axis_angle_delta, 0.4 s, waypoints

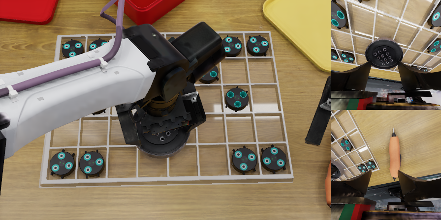R 222 -264 106, 40 -6 -91, -33 -94 -8, 85. L 264 21 50, 22 7 -97, 31 -95 0, 84. Camera -1 -3 698, 43 3 -90, 3 -100 -2

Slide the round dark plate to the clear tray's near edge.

right position: -3.0 -1.6 -1.5; rotation: 0.11 0.92 0.37 16.5
left position: -2.7 -0.9 -0.4; rotation: 0.58 0.48 0.66 0.6; gripper: 8.5
